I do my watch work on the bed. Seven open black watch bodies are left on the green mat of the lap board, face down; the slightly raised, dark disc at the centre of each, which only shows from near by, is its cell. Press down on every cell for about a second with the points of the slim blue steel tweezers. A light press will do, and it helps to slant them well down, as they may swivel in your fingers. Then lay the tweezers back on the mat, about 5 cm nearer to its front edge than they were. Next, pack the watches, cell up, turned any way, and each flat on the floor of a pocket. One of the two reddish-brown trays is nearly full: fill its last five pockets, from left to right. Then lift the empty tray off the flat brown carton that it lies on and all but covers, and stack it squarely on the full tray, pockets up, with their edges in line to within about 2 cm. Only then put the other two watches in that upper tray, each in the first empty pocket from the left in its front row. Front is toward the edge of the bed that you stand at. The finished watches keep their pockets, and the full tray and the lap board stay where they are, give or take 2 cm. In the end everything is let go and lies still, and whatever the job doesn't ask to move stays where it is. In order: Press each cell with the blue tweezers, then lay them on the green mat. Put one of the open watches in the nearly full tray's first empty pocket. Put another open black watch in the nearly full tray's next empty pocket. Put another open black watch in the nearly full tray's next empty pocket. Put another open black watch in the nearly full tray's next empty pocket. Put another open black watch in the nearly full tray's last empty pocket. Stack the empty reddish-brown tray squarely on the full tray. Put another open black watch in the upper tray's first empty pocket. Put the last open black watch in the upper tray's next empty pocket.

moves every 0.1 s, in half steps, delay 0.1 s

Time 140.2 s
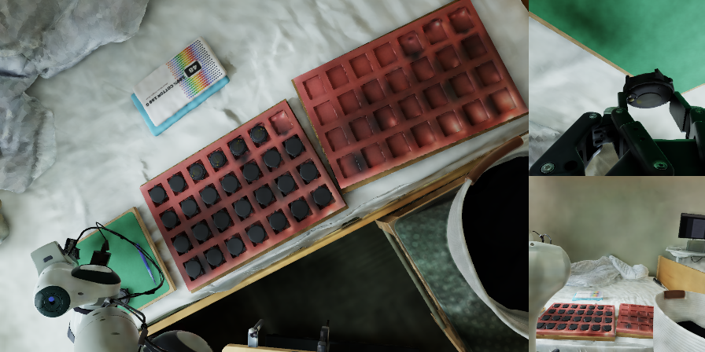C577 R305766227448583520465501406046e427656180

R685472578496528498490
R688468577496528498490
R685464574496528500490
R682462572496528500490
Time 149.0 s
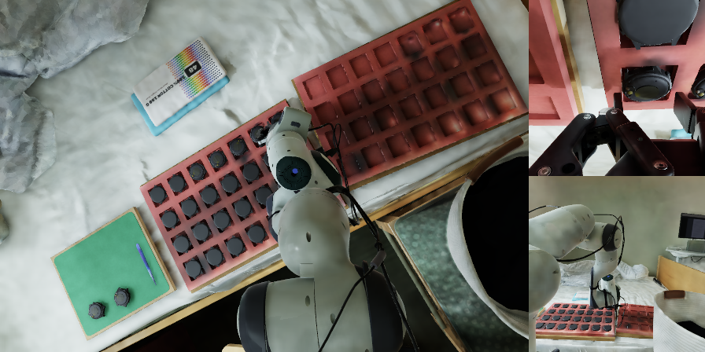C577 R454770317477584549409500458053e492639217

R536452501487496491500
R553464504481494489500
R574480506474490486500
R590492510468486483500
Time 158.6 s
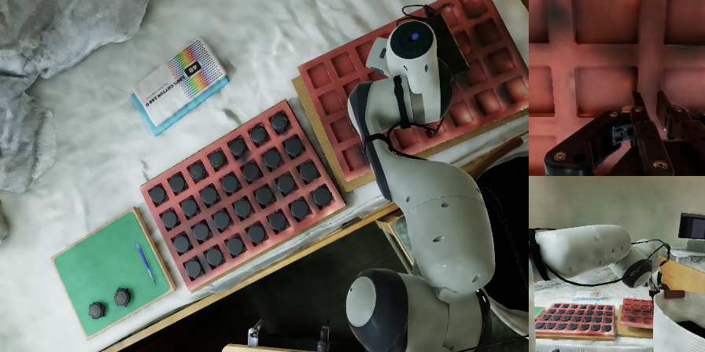C577 R539763333513599507537502407018e524658215

R484476475
R486484476
R486484479
R487480482
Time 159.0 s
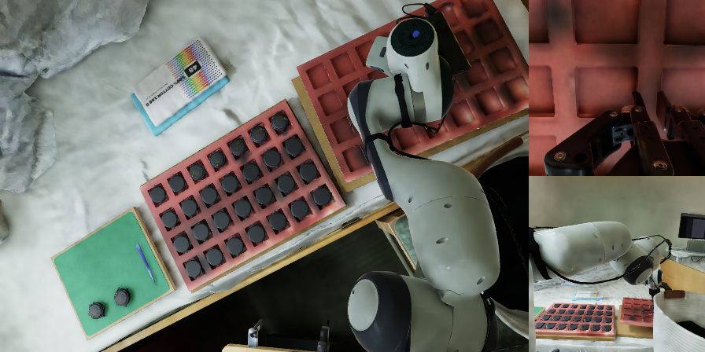C577 R539762332513599506538501407018e525655215

R485482482
R483492481
R479506480
R479518480
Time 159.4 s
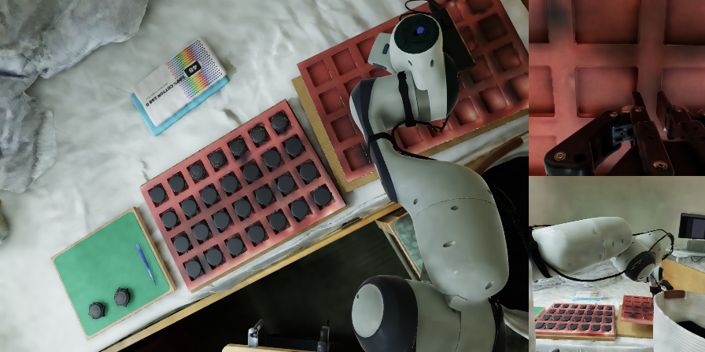C577 R539757331513599507538501407018e526652214

R484520487
R492514493
R501506503
R505500507
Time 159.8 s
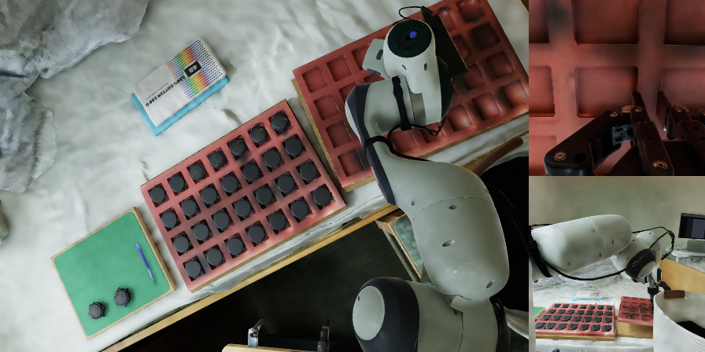C577 R536760329512599504538499407018e527651214

R507500508
R506500510
R504500509
R504500509
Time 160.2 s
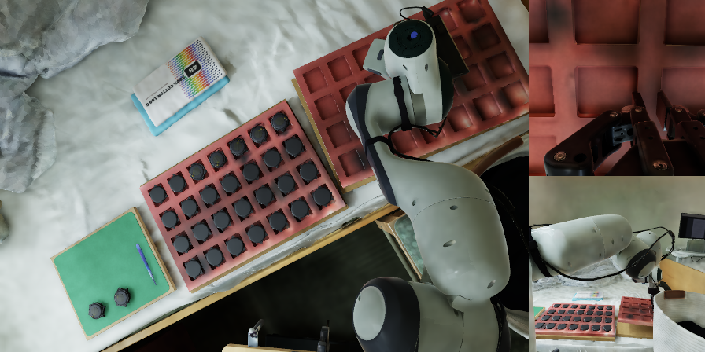C577 R537759329512599504537499407018e527651214

R502500508
R501502507
R499504506
R497504505
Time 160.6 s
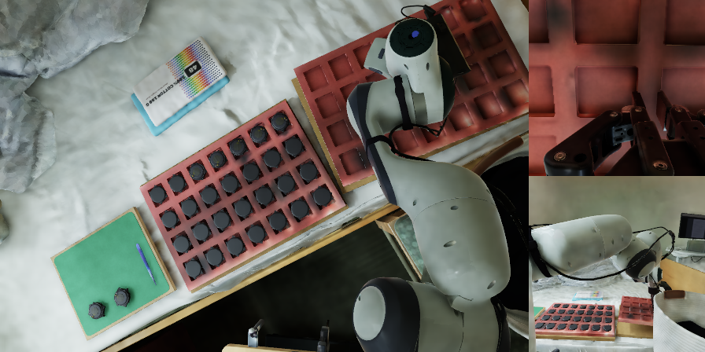C577 R537759329513599505537500407018e527651214

R498506504
R498506504
R501506503
R503504504
R504504502
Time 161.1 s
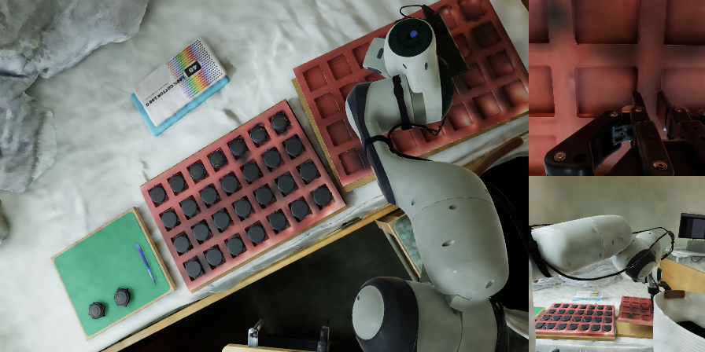C577 R537759329513599505537500407018e526651214

hold
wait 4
R489498494
R479498489
R461500476
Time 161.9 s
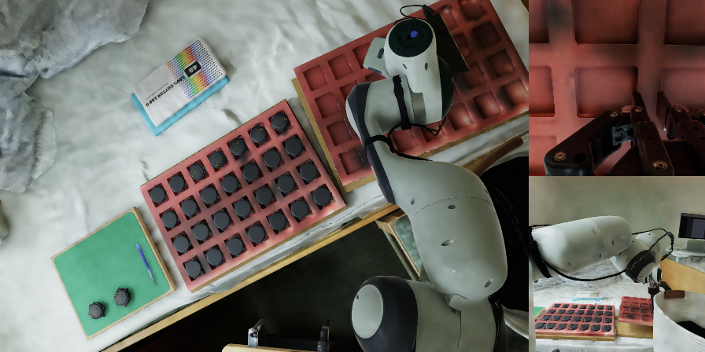C577 R536760330512599506538500407018e526651214

R447498464
R427494446498500499490
R415486431
R400480416497500496490
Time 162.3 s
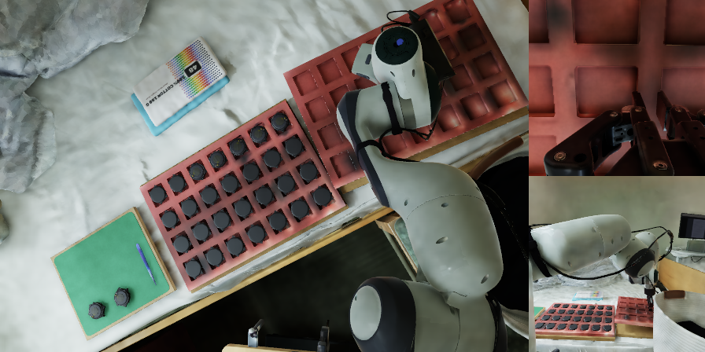C577 R527762328511599507540502408018e525648214

R391478404
R386476397
R384476391498500495490
R385476389498500495490
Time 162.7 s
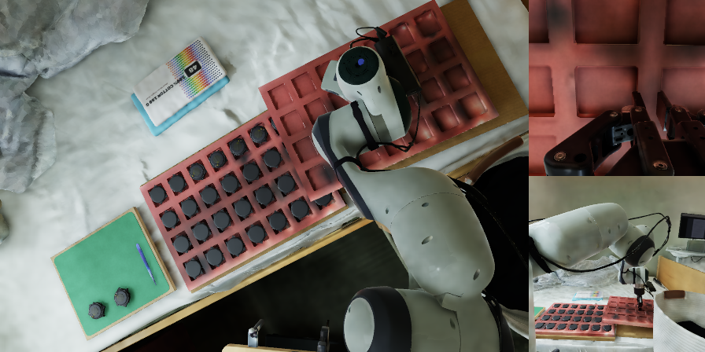C577 R509762319510599507542502409018e523640213

R388476389498500495490
R392476389498502495490
R393476391499502493490
R395476392499502493490
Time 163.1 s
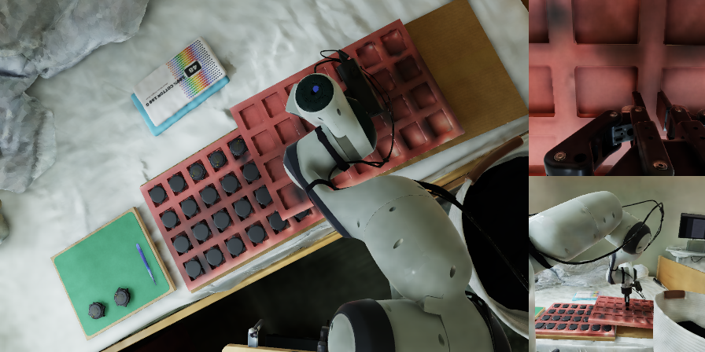C577 R490762308510599506544501410018e518631212

R395476395501500494490
R396476398501500494490
R397476401501500494490
R397476401501502494490
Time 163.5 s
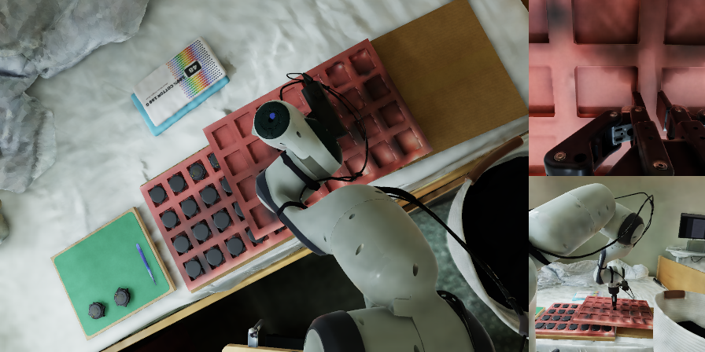C577 R471762296510599505545500411018e512626212

R396476402503502495490
R397476405503500495490
R397476405503500495490
R398476408503500495490
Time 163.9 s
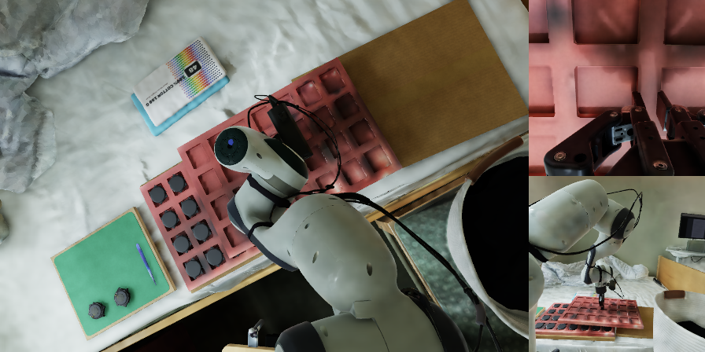C577 R453762285511599505547500412018e503622211

R395476409503500495490
R399476413505500496490
R406478417505502496490
R422478426505502496490
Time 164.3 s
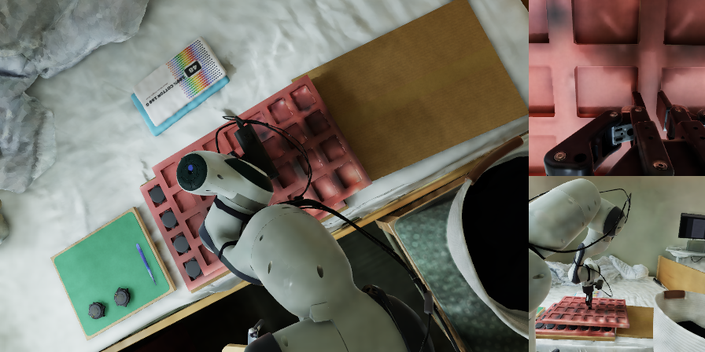C577 R435762274511599506549500413018e495620210

R436478433503502495490
R456486447503502495490
R472492455503502495490
R490504467503504495490
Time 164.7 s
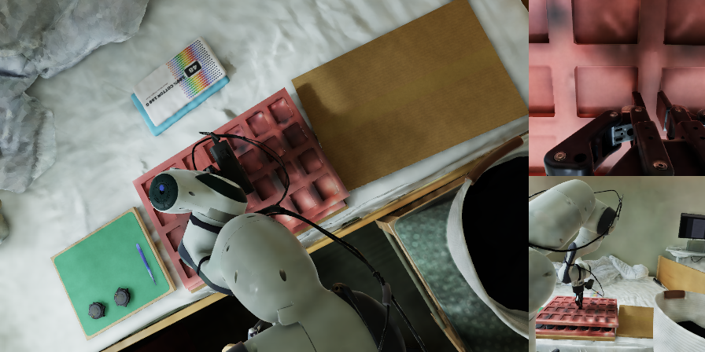C577 R424762267510599506550500413018e489620210

R503514474503504495490
R511512481503504495490
R511510483502504496490
R508502486
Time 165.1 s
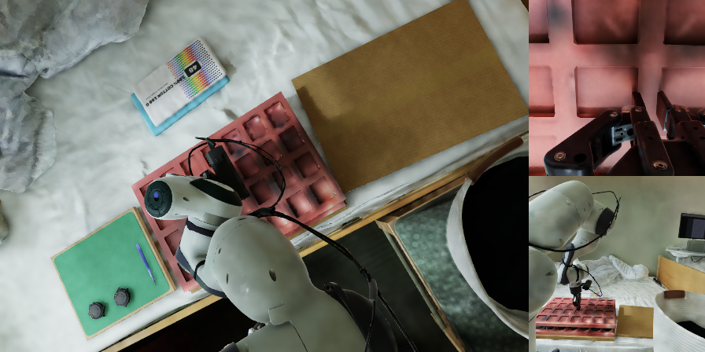C577 R423764265512599507550500413018e487621210

R506498489
R504496489
R504496489
R504496489
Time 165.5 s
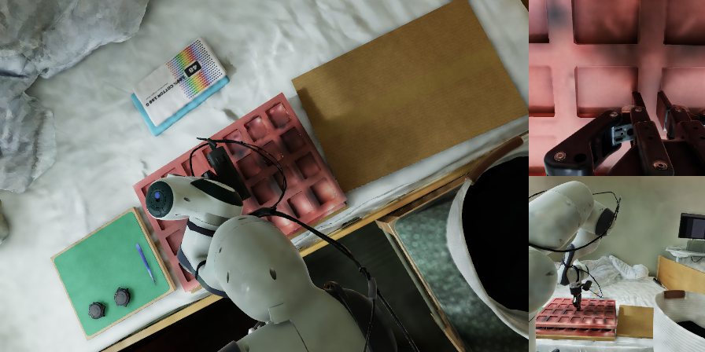C577 R424764265512599507549500413018e487621210

R503496490
R502494492
R502492496
R501490498
